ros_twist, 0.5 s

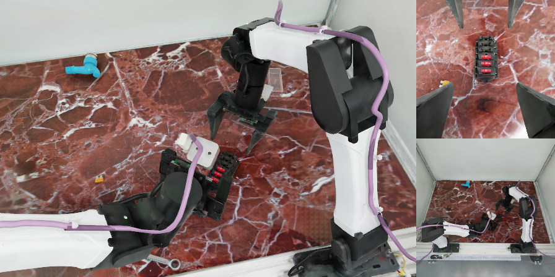R 296 -139 77, -27 22 -94, 62 78 0, 84. L 192 -55 114, 72 -58 -38, -63 -78 -1, 82. Camera -118 -3 724, 55 -11 -83, -19 -98 0

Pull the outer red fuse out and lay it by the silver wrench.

right_twist: {linear: {x: -0.006, y: 0.001, z: -0.090}, angular: {x: 0.00, y: 0.00, z: 0.01}}
right_gripper: {position: 0.083}
left_twist: {linear: {x: 0.000, y: -0.002, z: 0.002}, angular: {x: 0.00, y: -0.01, z: 0.00}}
left_gripper: {position: 0.081}
